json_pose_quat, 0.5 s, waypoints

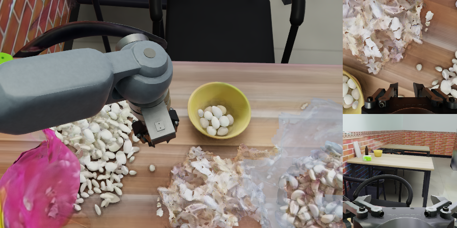R 423 -323 310, 93 28 -24, 29 -96 2, 103. L 481 124 88, 5 -7 -100, -44 90 -8, 28. Camera 105 50 945, 46 6 -88, 13 -99 0
{"right": {"position": [0.423, -0.323, 0.310], "rotation": [0.083, -0.779, -0.123, -0.610], "gripper": 0.103}, "left": {"position": [0.481, 0.124, 0.088], "rotation": [0.015, -0.226, 0.973, -0.037], "gripper": 0.028}}

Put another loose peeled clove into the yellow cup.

{"left": {"position": [0.448, 0.144, 0.057], "rotation": [0.006, -0.174, 0.984, -0.034]}}
